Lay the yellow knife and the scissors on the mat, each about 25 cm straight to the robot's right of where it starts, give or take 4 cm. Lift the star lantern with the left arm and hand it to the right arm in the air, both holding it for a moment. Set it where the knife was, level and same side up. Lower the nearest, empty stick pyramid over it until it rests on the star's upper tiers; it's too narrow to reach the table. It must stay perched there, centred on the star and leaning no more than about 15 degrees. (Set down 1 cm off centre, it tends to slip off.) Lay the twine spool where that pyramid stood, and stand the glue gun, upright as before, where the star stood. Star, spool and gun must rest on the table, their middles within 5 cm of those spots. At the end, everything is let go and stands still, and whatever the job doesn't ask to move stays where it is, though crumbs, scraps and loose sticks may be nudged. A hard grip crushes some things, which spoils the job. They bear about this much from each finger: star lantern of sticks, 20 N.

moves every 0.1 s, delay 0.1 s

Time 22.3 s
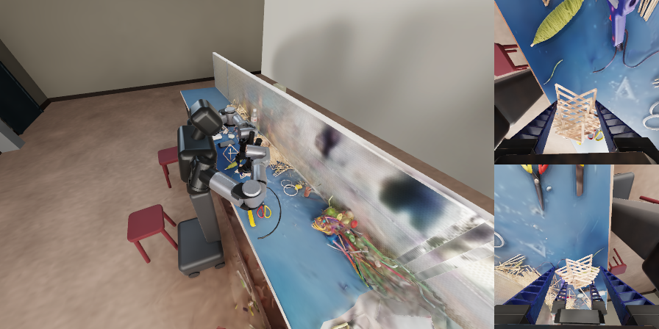C542 R500707454484595527402489483092e506647365 L493719482488599498598512517075e469647542

R494498521
R498499511
R500499503
hold
hold
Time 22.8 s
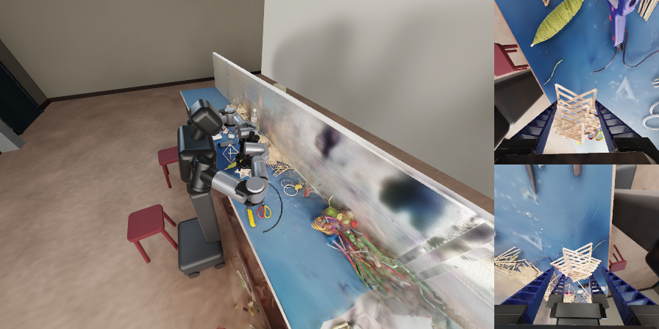C542 R498706460484594528402488483095e509649371 L493719482488599498598512517075e469647542

hold
R499509503500501500500
R497517505
R494517504500501502500
R495513504
R497511504
R497510503
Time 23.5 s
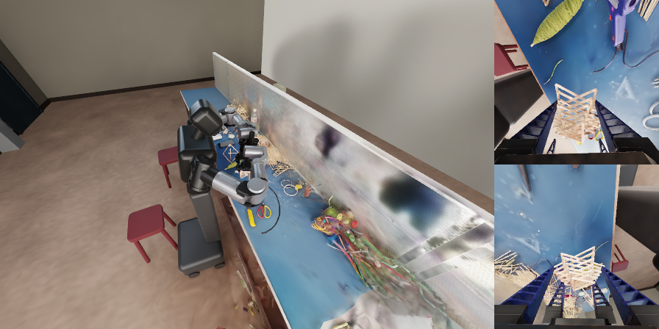C542 R497713462484594529402488484095e509652372 L493719482488599498598512517075e469647542

R498508503
R498507503
R499505502
R499505502
R498506503
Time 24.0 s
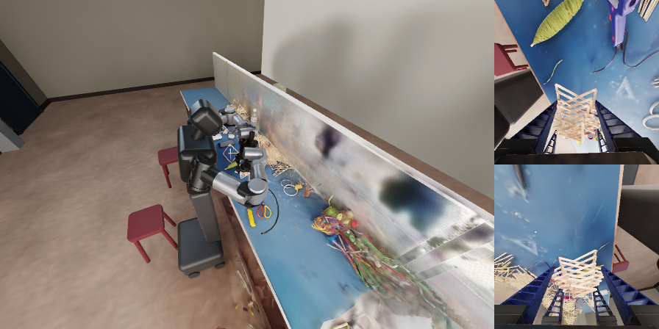C542 R497717463483594529402488484095e509654373 L493719482488599498598512517075e469647542

R498506502
R499503501500500500495
R499501501500500500495
R499500501500500500493
R499500501500500500493
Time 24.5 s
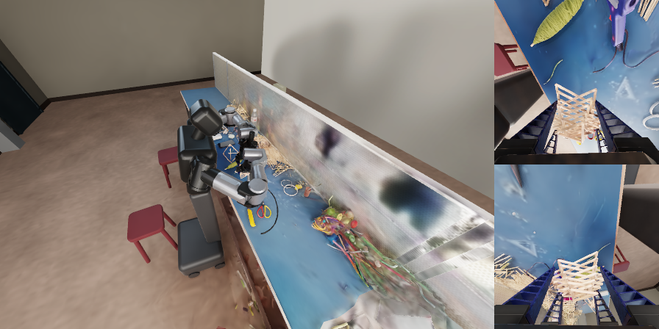C542 R496718463483594529402487485090e509655373 L493719482488599498598512517075e469647542

R499500501501500500493
R500500500501500500493
R500500500500500500493
R500499501500500500493
R500499501500500500493
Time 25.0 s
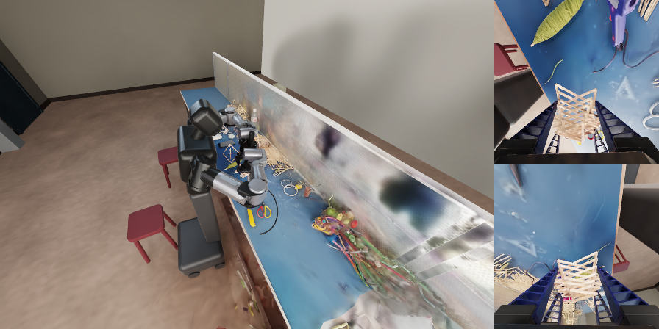C542 R496718463483594529402488484076e509655373 L493719482488599498598512517075e469647542

R500500500500500500493
R500500500500500500493
R500500500500500500495
R500500500500500500495
R500500500500500500506
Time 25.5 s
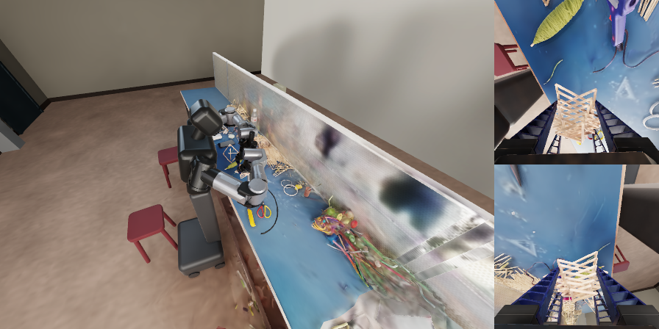C542 R496718463483594529402488484073e509655373 L493719482488599498598512517075e469647542

hold
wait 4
L500500500500500500517
L500500500500500500517
L500500500500500500511
hold
